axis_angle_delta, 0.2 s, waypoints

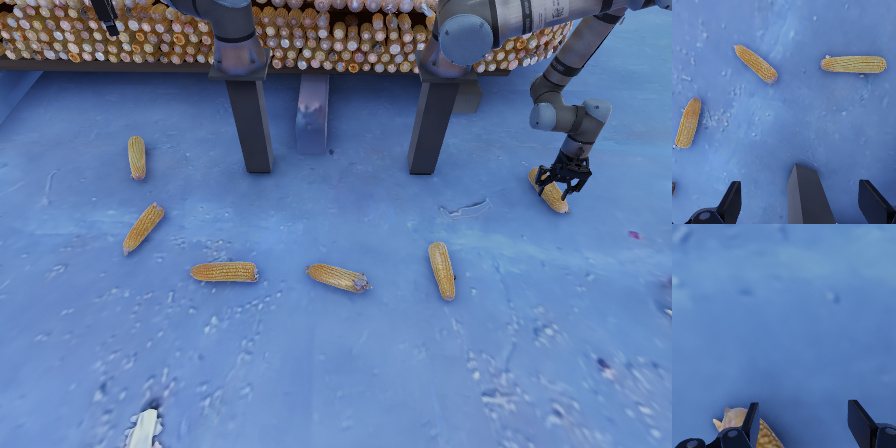R -229 -695 102, -18 3 -98, 29 96 -3, 69. L -152 550 599, 0 0 -100, 93 36 0, 88. Camera -1083 25 1047, 61 -1 -79, 0 -100 1

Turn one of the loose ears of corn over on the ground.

right rotation: 0.34 -0.93 0.15 0.1; gripper: 8.8
left position: 0.0 0.0 0.0
